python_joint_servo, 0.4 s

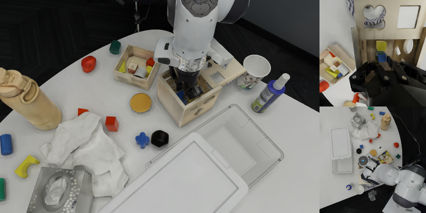R joints 9 42 -3 -119 6 161 56, 556 57 88, -1 0 -100, 83 56 0, 35. Camera 919 -13 704, -45 0 -89, -2 100 0
arm.servo_j([0.154, 0.734, -0.045, -2.083, 0.106, 2.818, 0.975])
arm.gripper.move(0.035)

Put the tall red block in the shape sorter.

arm.servo_j([0.158, 0.717, -0.048, -2.098, 0.104, 2.818, 0.977])
